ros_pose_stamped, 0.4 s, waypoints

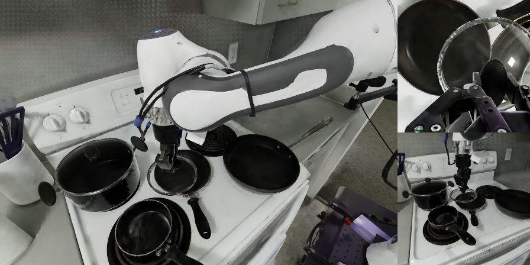R 601 343 160, 1 2 -100, -54 84 1, 34. Camera 287 548 589, 54 -54 -64, -71 -71 0
pose: {position: {x: 0.6015, y: 0.3429, z: 0.1600}, orientation: {x: -0.284, y: 0.959, z: 0.007, w: 0.006}}
gripper: {position: 0.0340}

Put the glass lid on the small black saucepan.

pose: {position: {x: 0.5682, y: 0.4444, z: 0.1592}, orientation: {x: -0.462, y: 0.887, z: 0.001, w: 0.001}}
gripper: {position: 0.0004}
